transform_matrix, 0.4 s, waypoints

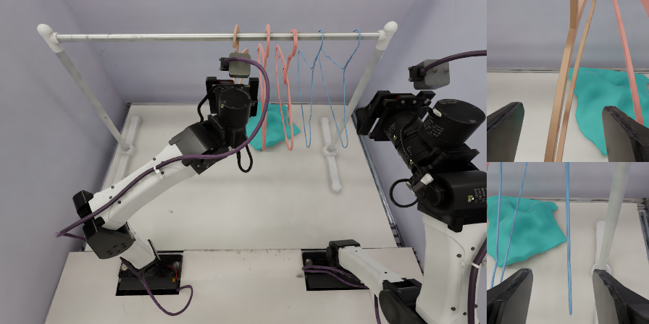R 256 -288 474, 98 1 -18, 1 -100 0, 44. L 362 26 432, 100 0 -7, 0 -100 -2, 56. Camera -105 14 851, 52 -2 -86, -2 -100 2
right matrix: 0.185 0.011 0.983 0.256 0.000 -1.000 0.011 -0.288 0.983 -0.003 -0.185 0.474; gripper: 0.044
left matrix: 0.066 -0.003 0.998 0.362 -0.017 -1.000 -0.002 0.026 0.998 -0.016 -0.066 0.432; gripper: 0.056

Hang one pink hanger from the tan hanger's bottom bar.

right matrix: 0.178 0.007 0.984 0.256 -0.001 -1.000 0.007 -0.288 0.984 -0.002 -0.177 0.473
left matrix: 0.078 -0.009 0.997 0.325 -0.035 -0.999 -0.006 0.014 0.996 -0.034 -0.078 0.464; gripper: 0.038
